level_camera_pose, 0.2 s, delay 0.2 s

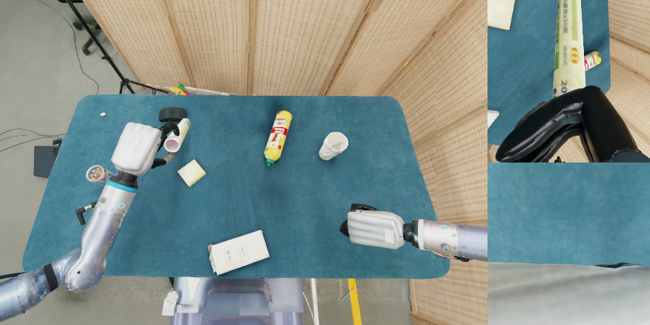R 310 573 63, 34 93 12, -93 35 -9, 47, tips -24 95 113, -40 133 131, -35 80 77, -48 80 63, -63 76 56. L -167 460 233, 61 71 35, 28 -61 74, 35, tips 13 97 109, 33 128 132, 34 76 83, 44 79 65, 61 78 58. Camera 754, 0 93 37, 100 0 0
R577643266534593512407535491047t500500500i500500500m500500500r500500500l500500500 L458615308561571535528439574035t500500500i500500500m500500500r500500500l500500500

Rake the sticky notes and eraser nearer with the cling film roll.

R577643266534593512407535491052 L454616320558572537527440575000
